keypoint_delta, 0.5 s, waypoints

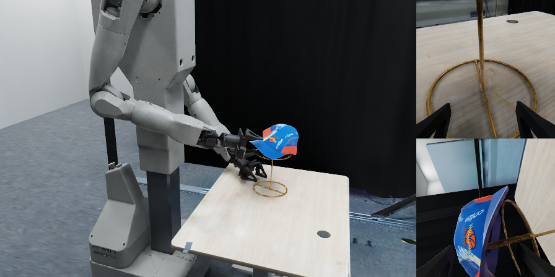R 210 540 1395, 98 19 10, -20 97 11, 63. L 244 749 1517, 61 24 -75, -78 -1 -63, 66. Base. Camera 785, 0 34 94, 100 0 0

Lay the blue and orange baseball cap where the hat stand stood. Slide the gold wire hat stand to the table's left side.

R501498509499516491501496494 L516499483511498508490497491 B500500500
